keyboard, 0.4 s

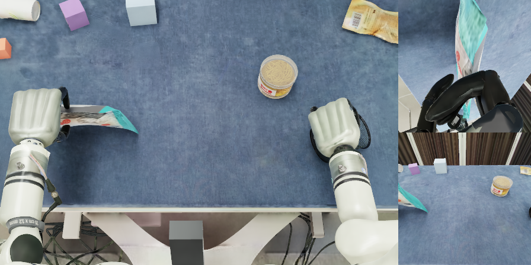R 280 774 330, 19 98 8, -39 0 92, 96, tips -35 74 132, -45 158 134, -44 80 83, -55 83 62, -71 78 51. L -255 711 342, 43 85 31, -1 -34 94, 31, tips 23 94 113, 49 122 137, 49 78 90, 57 81 65, 73 78 54. Camera 850, 0 92 40, 100 0 0

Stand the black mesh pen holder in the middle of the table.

R> d2 f11 w1 x42 thumb 2 8 -4 index -1 -8 1 L> a2 f14 s38 i1 z11
